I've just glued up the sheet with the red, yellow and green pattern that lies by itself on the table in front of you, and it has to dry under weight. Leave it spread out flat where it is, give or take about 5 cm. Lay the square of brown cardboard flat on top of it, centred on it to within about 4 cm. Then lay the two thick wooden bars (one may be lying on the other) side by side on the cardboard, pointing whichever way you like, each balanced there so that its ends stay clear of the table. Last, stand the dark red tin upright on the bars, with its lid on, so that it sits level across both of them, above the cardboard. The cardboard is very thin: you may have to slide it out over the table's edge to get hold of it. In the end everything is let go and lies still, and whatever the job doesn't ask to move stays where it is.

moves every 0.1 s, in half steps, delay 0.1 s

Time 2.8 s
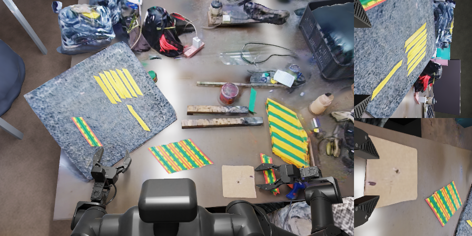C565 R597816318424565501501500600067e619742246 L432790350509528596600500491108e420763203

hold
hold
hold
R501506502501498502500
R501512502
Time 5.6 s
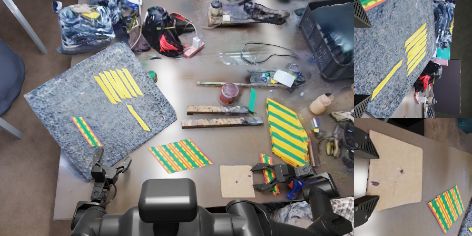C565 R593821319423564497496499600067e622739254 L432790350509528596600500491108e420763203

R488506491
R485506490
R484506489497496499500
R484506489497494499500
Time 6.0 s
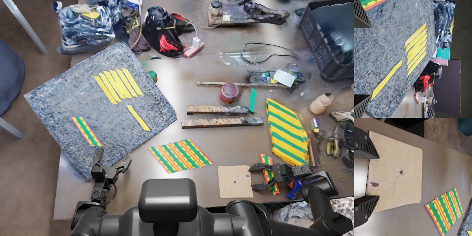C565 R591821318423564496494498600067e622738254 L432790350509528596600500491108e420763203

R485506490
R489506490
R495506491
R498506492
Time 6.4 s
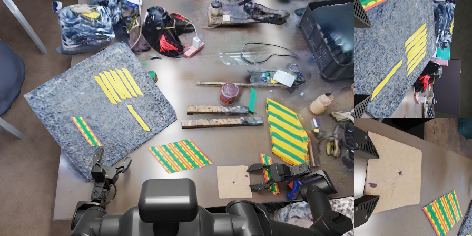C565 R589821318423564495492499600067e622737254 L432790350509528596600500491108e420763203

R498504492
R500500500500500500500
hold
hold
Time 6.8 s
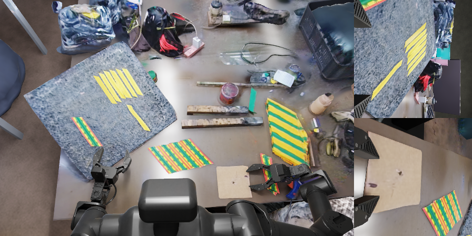C565 R589821318423564494492499600067e623737254 L432790350509528596600500491108e420763203

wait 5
R502496499
R507492500
R512494500
R515496502
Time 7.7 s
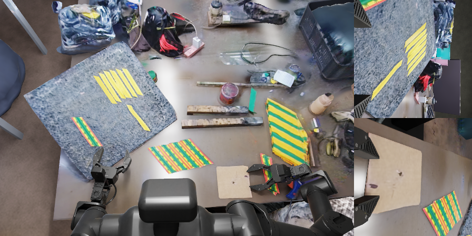C565 R590821317424564494492499600067e622737254 L432790350509528596600500491108e420763203

R510498505
R503504505
R499510503
R498510501
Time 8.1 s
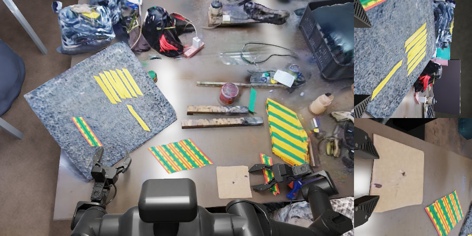C565 R591821318424564494491499600067e622738255 L432790350509528596600500491108e420763203

R499506503
R500506500
R501506497
R501506497
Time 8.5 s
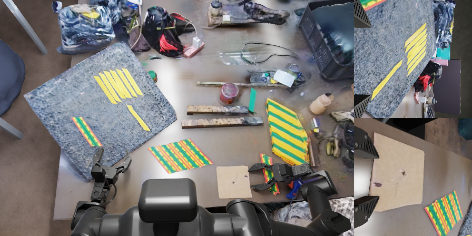C565 R591822318423564494491498600068e622739255 L432790350509528596600500491108e420763203

R501506497
R501506497
R501506497
R501506497
R499506498495502499500
R496506498493502500500
R487504494
R479504489
R469506484
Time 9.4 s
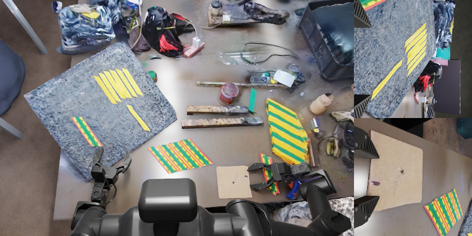C565 R589822319423564494492500600068e622739255 L432790350509528596600500491108e420763203

R459506483
R444506478
R437506473
R435506469496496498500
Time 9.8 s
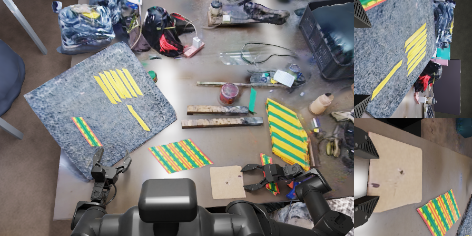C565 R580822317423564495493500600067e623735253 L432790350509528596600500491108e420763203

R436506471496494498500
R434504472497492499500
R435504474497492499500
R500500500500500500500
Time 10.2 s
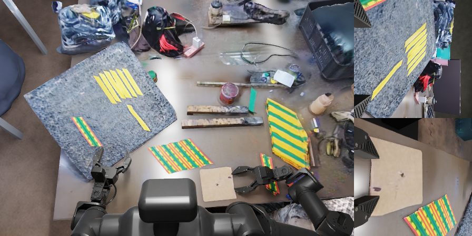C565 R569821315423563493490499600067e624732251 L432790350509528596600500491108e420763203

R500500500
R481496500
R493496504
hold
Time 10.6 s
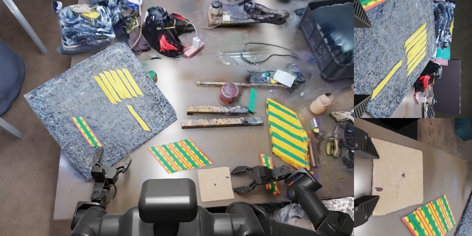C565 R569821314423563493491500600067e625732251 L432790350509528596600500491108e420763203

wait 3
R497486523503512501500
R495476543503524501500
R488480554500530500500
R482490563498534501500
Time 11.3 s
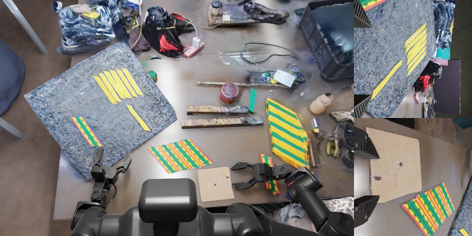C565 R568819321423564503503499600067e625730249 L432790350509528596600500491108e420763203

R484494543501522502500
R483494534501524502500
R483496541498536501500
R479496531497538499500
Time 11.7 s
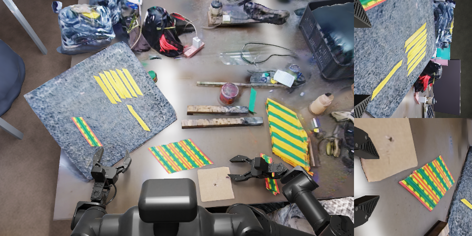C565 R566818332425564519524499597067e624730246 L432790350509528596600500491108e420763203

R478496522497538499500
R478496513497538499500e481514446
R478498511497538499500e478518448
R480496510497538499500
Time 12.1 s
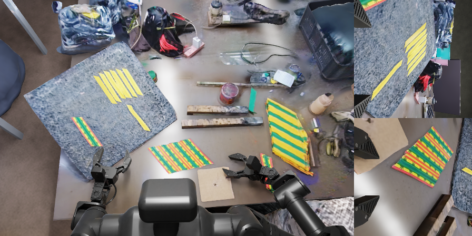C565 R562818337435566539551500586067e622732237 L432790350509528596600500491108e420763203

R479496508497538499500
R479498504496538498500
R477498500495536499500
R475498501496536500500
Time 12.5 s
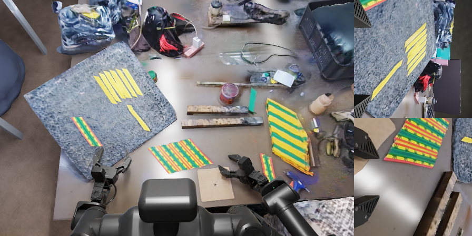C565 R559819339453569555576501565067e616737229 L432790350509528596600500491108e420763203

R477496505497538499500
R475498501497538499500
R473496502497536499500e446562477
R473496502497534502500e439566481
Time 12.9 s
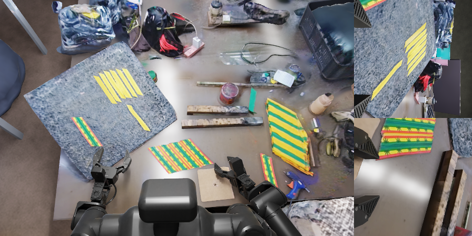C565 R557820339472572564592500540067e609745225 L432790350509528596600500491108e420763203

R475494506498534501500
R481496504498524501500
R479496504499522503500
R486498504497530499500
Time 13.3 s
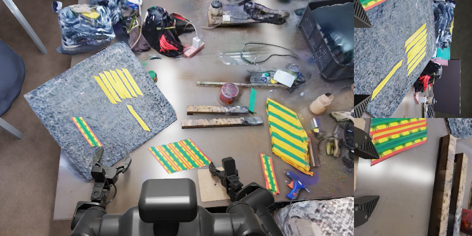C565 R555819340485573567597500522067e600755223 L432790350509528596600500491108e420763203

R478498499497522502500
R483494503501508502500
R495496503
hold
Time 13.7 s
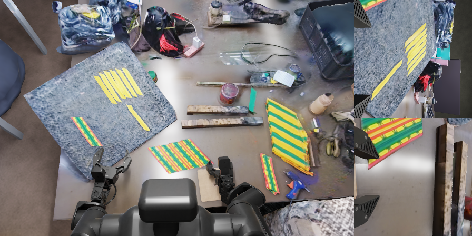C565 R553819340494574567599499510067e592761222 L432790350509528596600500491108e420763203

hold
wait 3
R496502498
R491506494
R492506495499500503500
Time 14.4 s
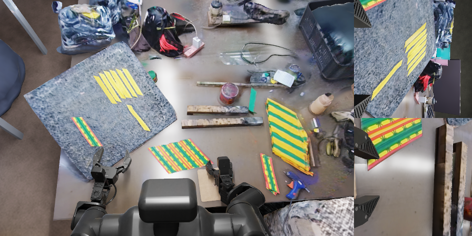C565 R552819340494574567599499510067e591762222 L432790350509528596600500491108e420763203

R491510494
R493510492
R493510492
R495512496
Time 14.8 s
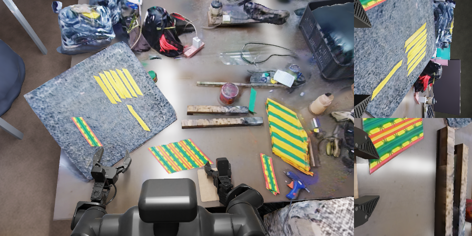C565 R550821339493574567599500510067e591761222 L432790350509528596600500491108e420763203

R499514498
R499512498
R500514500
R501518497
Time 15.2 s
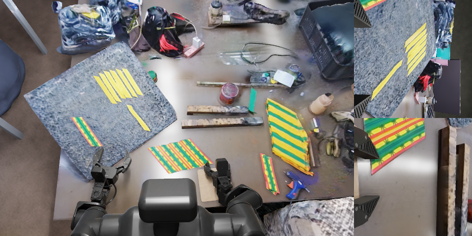C565 R550822339493573568600500510067e591761221 L432790350509528596600500491108e420763203

R500500500500500500500
R500500500
R500500500
hold
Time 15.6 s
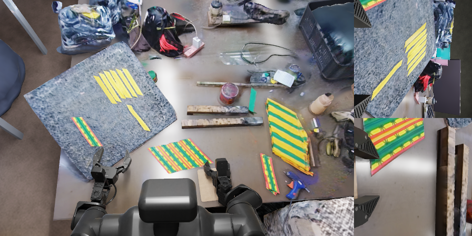C565 R550822339493573568599501510067e591762222 L432790350509528596600500491108e420763203

hold
hold
R498506485
R493508469
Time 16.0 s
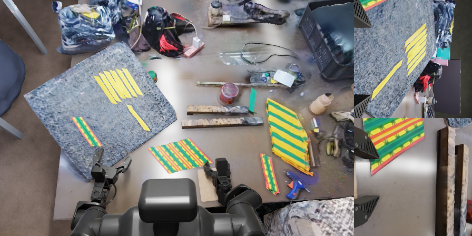C565 R550822339493573568600500510067e591760220 L432790350509528596600500491108e420763203

R485508448
R479508435
R478510429
R479510426
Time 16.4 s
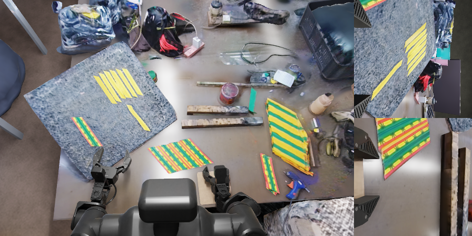C565 R548822331494572569600500509067e591755214 L432790350509528596600500491108e420763203

R478512425
R477512423
R484480439500504512483
R493450453504508521483
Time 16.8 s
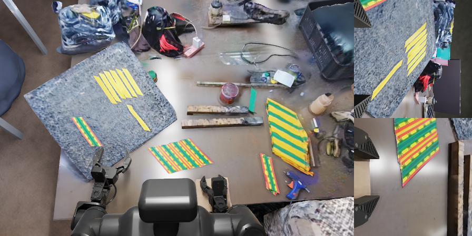C565 R544821319493571570600502508065e592745206 L432790350509528596600500491108e420763203

R503448466509512527488
R504464465511514530500
R505482455509516530500
R503486451507516531500
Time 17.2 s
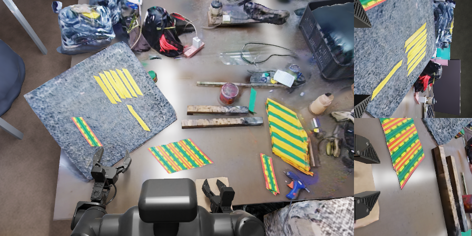C565 R543811313485563577597522501051e591730197 L432790350509528596600500491108e420763203

R498490450507516531500
R498494450509516530500
R495496449510516532500
R494498448510514532500
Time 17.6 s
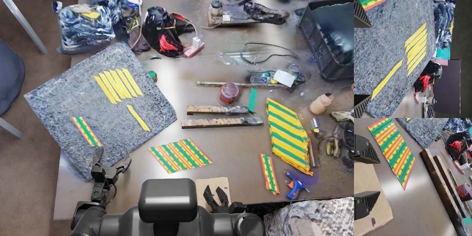C565 R543807304481552583589545493051e585720191 L432790350509528596600500491108e420763203

R492498449509514530500
R492498449509516530500
R491498450510516532500
R491498450510516532500e498510501
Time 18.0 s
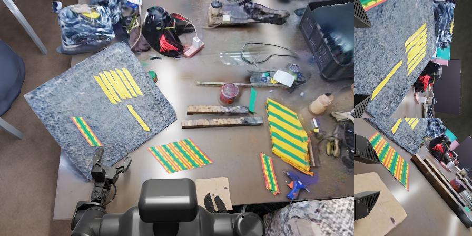C565 R542805295479540590575565489051e580718188 L432790350509528596600500491108e420763203

R490496452510516532500e505516504
R484494454512512532500
R486496454512514532500
R489498455511514530500
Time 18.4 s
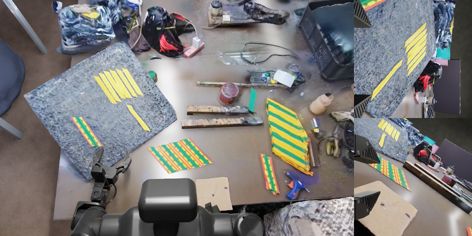C565 R540804285482527595556582488051e579720188 L432790350509528596600500491108e420763203

R491500459511514530500
R492504460511514530500e497528507
R493508465511516530500e497532507
R489510467512514532500
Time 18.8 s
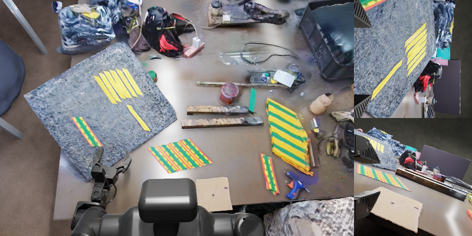C565 R539804277489515598534593490051e576724188 L432790350509528596600500491108e420763203

R492514472511512530500
R495518477510510524500
R497514483508508516500
R498514489506508513500e502526511
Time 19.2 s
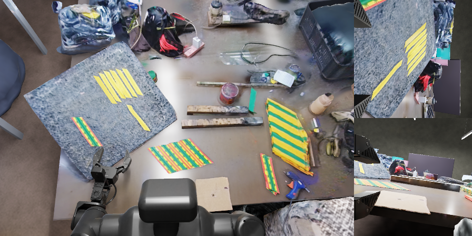C565 R538807271496505600514599495051e573729189 L432790350509528596600500491108e420763203

R499512491505506511500e510528513
R496510493505502511500
R499512494505502511500
R500512493505504509500
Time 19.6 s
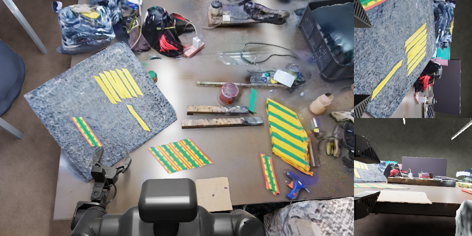C565 R538809269500502600505600498051e573734190 L432790350509528596600500491108e420763203

R501510495505506509500
R501506497503502505500e505514509
Re511510507
hold
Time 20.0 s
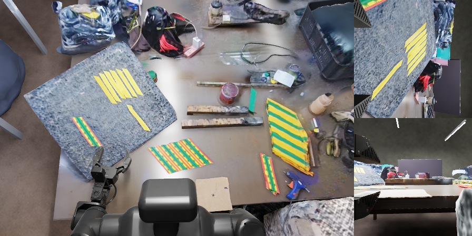C565 R539811268503500600500600500051e573736191 L432790350509528596600500491108e420763203

hold
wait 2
R501526509499496498494
R501552518499490498494
R501556537500490500500
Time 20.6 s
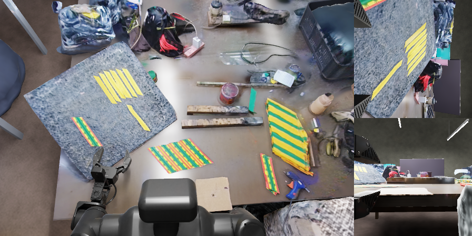C565 R538814269500500600500600500048e574739193 L432790350509528596600500491108e420763203

R503552547499492498500
R500528549
R500510547
R498500543e513518518
